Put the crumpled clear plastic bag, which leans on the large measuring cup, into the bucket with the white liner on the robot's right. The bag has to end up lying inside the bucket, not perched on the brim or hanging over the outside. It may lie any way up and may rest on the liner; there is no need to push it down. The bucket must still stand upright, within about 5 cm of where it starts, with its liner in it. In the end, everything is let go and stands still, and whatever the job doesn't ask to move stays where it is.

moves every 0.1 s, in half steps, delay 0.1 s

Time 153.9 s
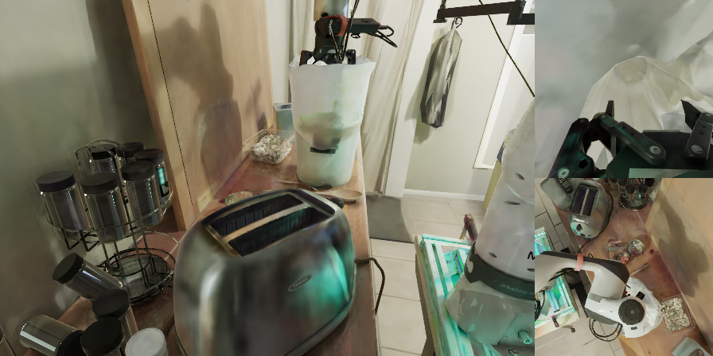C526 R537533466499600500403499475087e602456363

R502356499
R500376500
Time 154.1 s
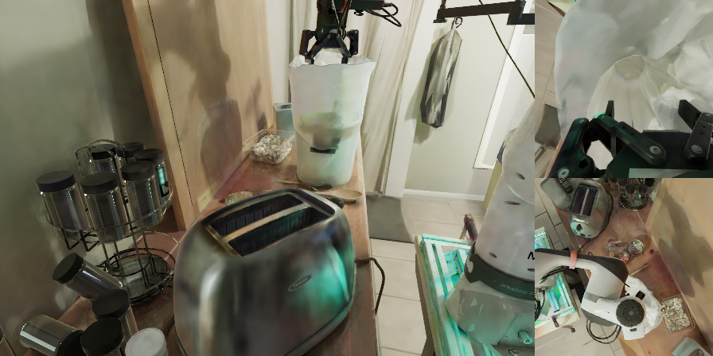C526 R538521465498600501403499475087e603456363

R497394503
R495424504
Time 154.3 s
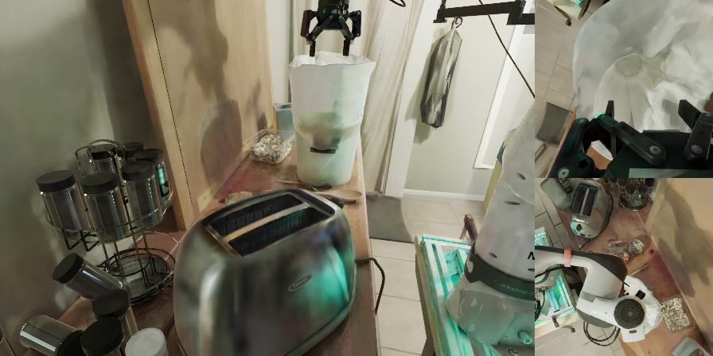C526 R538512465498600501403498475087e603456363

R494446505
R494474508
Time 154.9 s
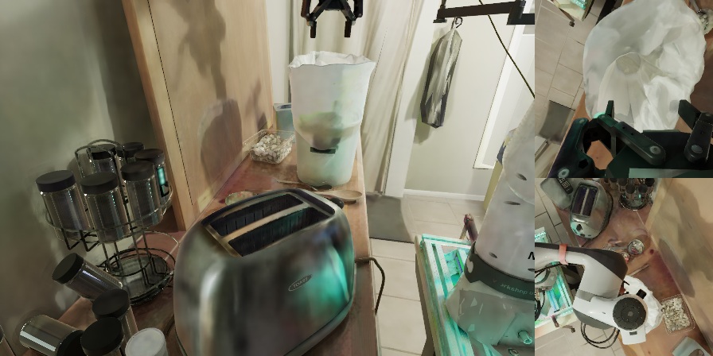C526 R538506465499600501403499475087e602456364

R495498504
R497498503
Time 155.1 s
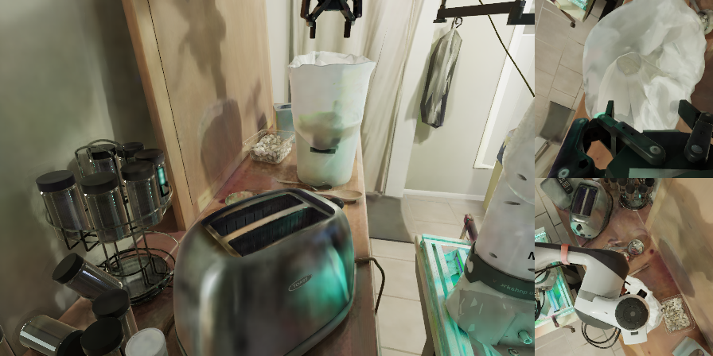C526 R538506465500600500403500475087e601456365

hold
hold
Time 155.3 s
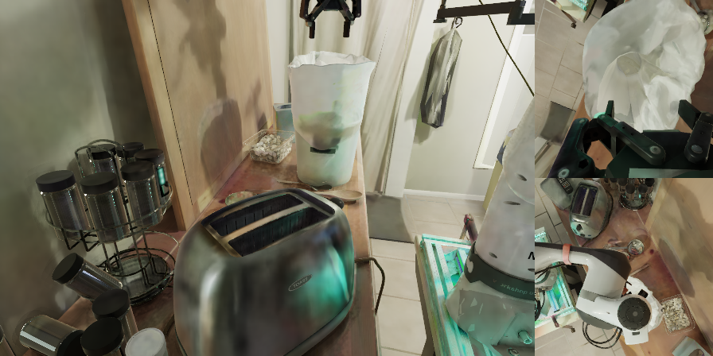C526 R537505466500600500403500475087e600456365

hold
hold
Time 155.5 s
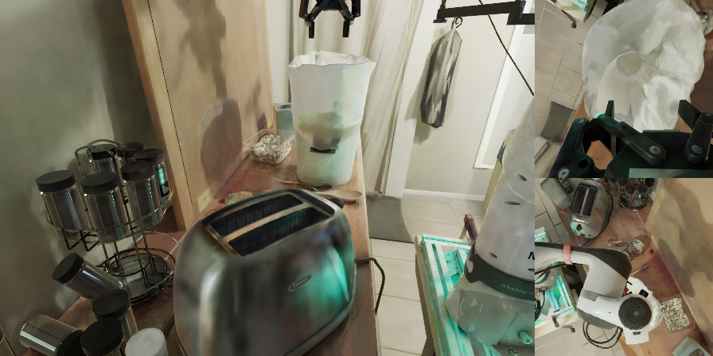C526 R537505466501600500403500475087e600456365

hold
hold
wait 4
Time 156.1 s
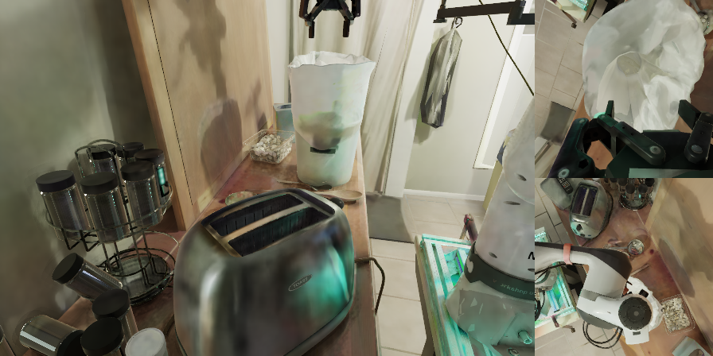C526 R537505466501600500403500475087e600456365

hold
hold
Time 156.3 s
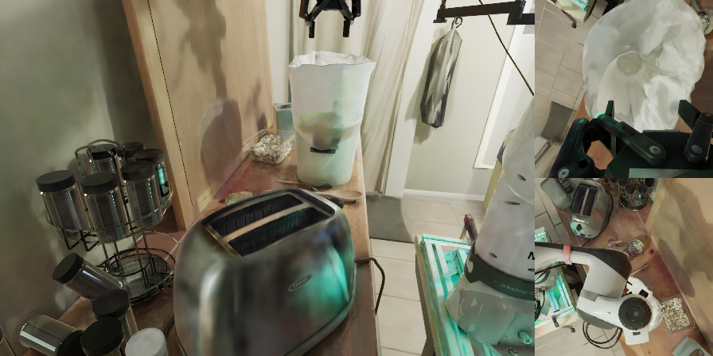C526 R537505466501600500403501475087e600456365

hold
hold
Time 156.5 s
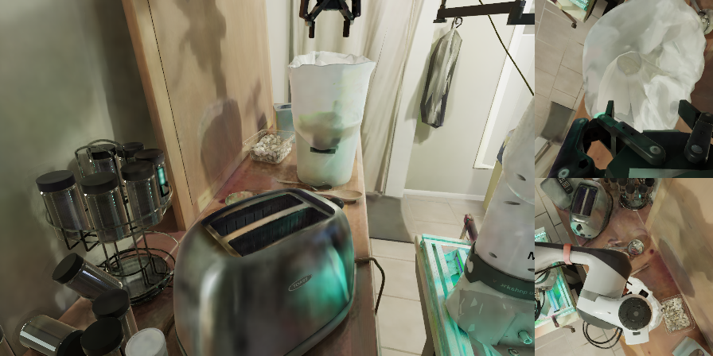C526 R537505466501600500403501475087e600456365

hold
hold
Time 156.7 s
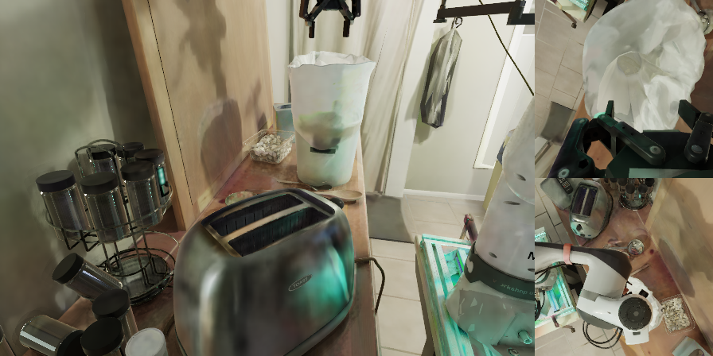C526 R537505466501600500403501475087e600456365

done
